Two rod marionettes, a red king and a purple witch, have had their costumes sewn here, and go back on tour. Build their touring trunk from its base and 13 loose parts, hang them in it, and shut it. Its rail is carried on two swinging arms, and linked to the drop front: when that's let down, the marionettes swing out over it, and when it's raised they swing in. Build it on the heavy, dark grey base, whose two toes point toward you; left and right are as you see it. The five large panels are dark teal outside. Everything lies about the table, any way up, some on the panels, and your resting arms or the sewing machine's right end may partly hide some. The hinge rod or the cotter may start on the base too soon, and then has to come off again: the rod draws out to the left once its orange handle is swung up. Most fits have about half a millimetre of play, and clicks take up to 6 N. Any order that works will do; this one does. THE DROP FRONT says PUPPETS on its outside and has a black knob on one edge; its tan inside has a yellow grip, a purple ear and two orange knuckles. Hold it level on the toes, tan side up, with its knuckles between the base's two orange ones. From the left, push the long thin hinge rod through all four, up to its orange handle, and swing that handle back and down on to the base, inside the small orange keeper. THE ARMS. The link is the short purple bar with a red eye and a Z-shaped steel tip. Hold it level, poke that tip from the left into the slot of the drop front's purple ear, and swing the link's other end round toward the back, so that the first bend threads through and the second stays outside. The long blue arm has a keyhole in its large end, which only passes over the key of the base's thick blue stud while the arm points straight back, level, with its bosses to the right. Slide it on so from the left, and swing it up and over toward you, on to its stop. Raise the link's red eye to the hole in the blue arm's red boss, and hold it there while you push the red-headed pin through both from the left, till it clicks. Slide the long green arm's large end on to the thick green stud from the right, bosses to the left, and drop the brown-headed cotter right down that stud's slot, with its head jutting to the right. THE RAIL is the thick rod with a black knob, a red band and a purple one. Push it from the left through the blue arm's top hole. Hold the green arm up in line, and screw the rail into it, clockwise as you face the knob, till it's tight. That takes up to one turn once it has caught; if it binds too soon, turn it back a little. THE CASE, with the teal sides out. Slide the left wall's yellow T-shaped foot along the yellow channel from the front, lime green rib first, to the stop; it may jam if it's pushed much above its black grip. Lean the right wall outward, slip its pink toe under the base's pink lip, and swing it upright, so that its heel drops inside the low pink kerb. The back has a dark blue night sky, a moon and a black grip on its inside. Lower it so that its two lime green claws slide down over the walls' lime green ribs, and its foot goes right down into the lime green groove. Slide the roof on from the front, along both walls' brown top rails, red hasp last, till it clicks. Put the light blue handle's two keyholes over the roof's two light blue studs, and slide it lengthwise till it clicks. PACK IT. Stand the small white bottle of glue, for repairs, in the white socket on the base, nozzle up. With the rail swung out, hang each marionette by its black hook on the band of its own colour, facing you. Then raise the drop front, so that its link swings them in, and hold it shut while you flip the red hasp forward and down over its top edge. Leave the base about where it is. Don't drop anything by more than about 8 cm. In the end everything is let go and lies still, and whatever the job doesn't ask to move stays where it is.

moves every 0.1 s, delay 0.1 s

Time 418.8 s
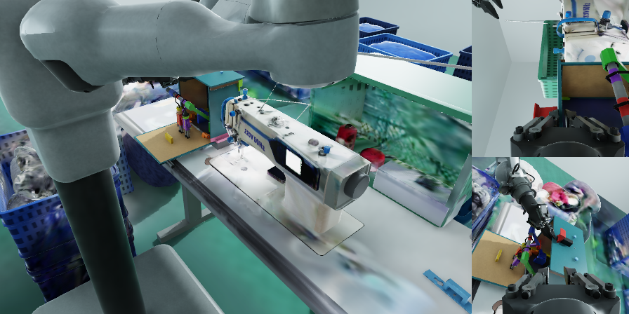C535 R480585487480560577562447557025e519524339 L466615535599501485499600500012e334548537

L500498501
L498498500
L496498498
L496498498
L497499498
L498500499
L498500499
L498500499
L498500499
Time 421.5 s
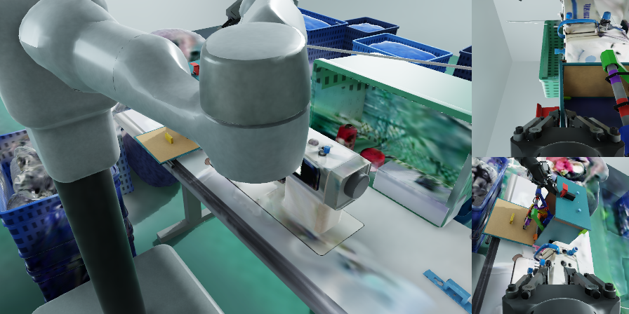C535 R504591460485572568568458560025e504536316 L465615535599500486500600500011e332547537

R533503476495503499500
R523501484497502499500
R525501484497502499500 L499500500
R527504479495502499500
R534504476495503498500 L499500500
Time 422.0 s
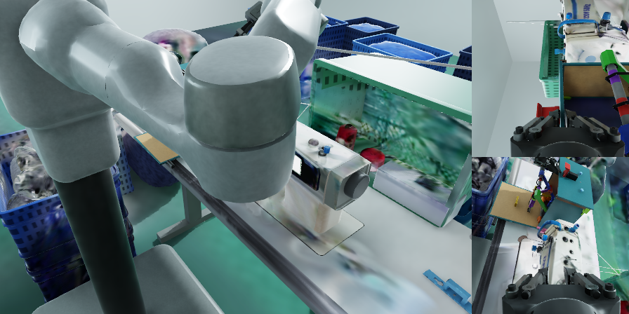C535 R515594450487577562569462562025e501538313 L464615535599500486500600500011e332547537

R523501484497502499500
R523502484497502499500 L499500500
R527505479495502498500 L498500500
R532506475494503498500
R522503484496502499500
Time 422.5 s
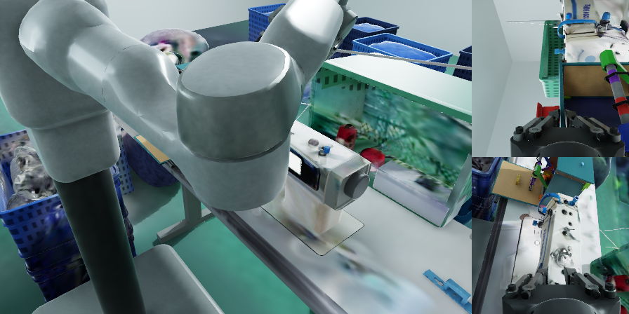C535 R527596440491582556569465563025e500539312 L464615535599500486500600500011e332547536

R523503484496502499500 L499500500
R527506479494501498500
R532507476494502497500 L499500501
R521505484496502498500
R521506484496502499500 L499500500
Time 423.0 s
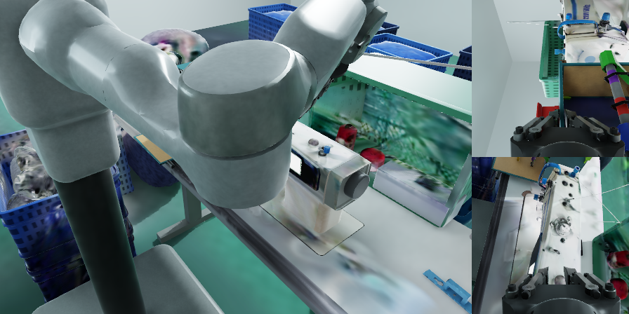C535 R539599431495587549569468565025e500539313 L463615535599500486500600500011e332547536

R525509479494502499500 L499500500
R531510475492503498500 L498500501
R520508483495502499500
R520508484495501499500
R524512479493502498500 L499500500
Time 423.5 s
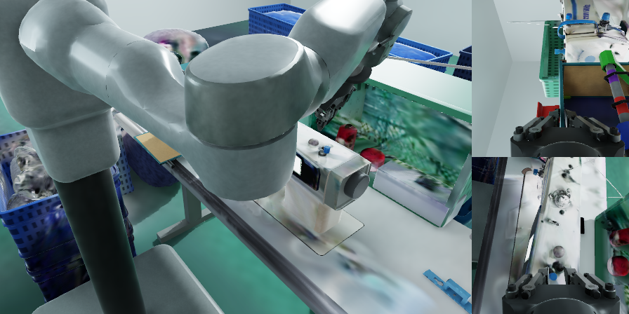C535 R549602423498591541570472565025e501538314 L463615535599500486500600500011e331546536

R529513475492503498500
R517509485495502499500
R518510485495502499500 L499500500
R522513480493502498500 L498500500
R526515476492503498500
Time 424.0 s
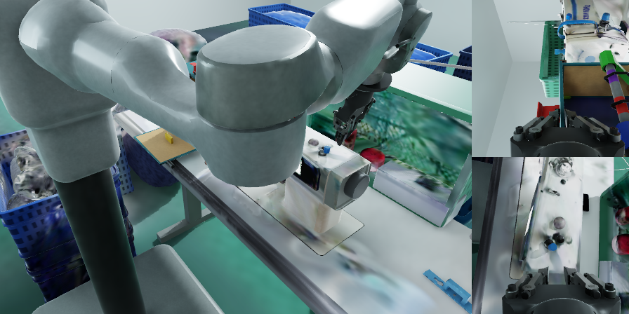C535 R560607414503595531571476566025e504535316 L462615535599500486500600500011e331546536

R526515477493503499500
R527517477492504499500e507486510 L499500500
R524516479492504498500e507486510 L498500500
R524514480492503497500
R527515479492503498500 L498500500
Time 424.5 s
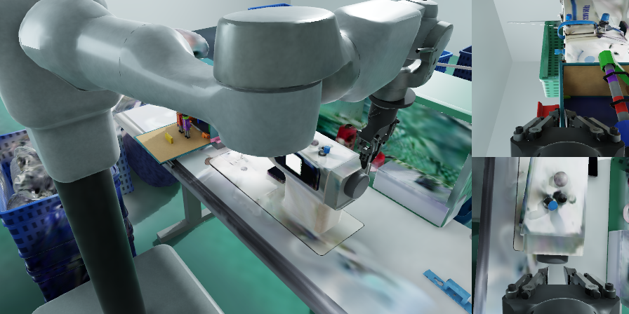C535 R571615404506598519574483565025e507531320 L462615535599500486500600500011e331546536

R522515481493503499500
R522517481493504498500
R524519480492504498500 L499500500
R519517483493504499500e510489516
R519517484493504499500e511488519 L498500501
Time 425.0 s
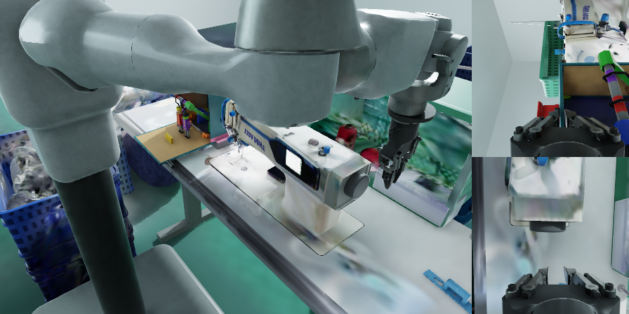C535 R584623395511599506577488563025e512528326 L461615535599500486500600500011e330546536

R523519482491505499500
R519514485493504499500
R517517486493503499500 L499500500
R521520484492504498500 L498500500
R523524481491505499500 L497500500
